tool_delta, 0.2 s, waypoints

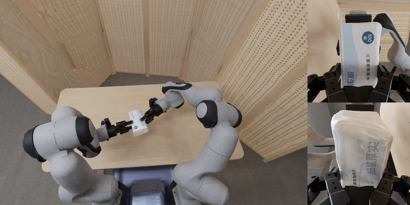R -76 993 470, -73 0 -68, 0 100 -1, 63. L -143 993 452, 94 0 34, -1 -100 1, 62. Camera 1175, 0 85 53, 100 0 0

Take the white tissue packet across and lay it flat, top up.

R501498502500500500459 L499502501500500499460
